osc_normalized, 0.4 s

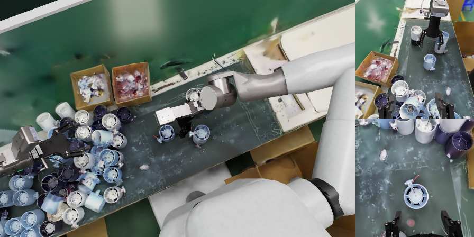R 329 -21 104, 6 48 -88, 99 -11 1, 70. L 380 260 245, 10 -86 -50, -99 -11 -1, 70. Camera 152 48 983, 21 -9 -97, -40 -91 0

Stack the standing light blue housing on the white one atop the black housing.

[-0.018, 0.037, -0.051, 0.029, 0.007, 0.020, -1.00, 0.000, 0.000, 0.000, 0.000, 0.000, 0.000, -1.00]
